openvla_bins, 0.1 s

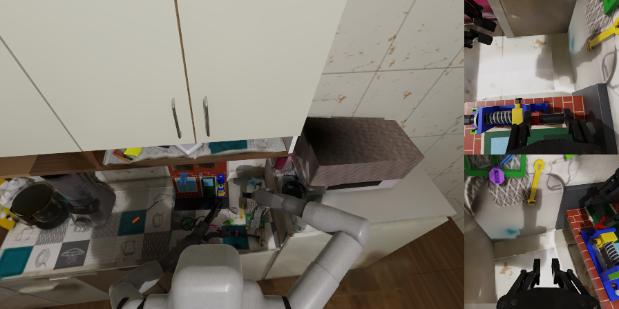R 77 204 1196, -25 12 96, -97 -7 -24, 17. L -57 255 1260, 54 -65 53, -1 63 78, 47. Camera 1231, 2 -63 -77

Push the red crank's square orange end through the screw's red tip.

128 128 128 128 128 128 59 128 128 128 128 128 128 219
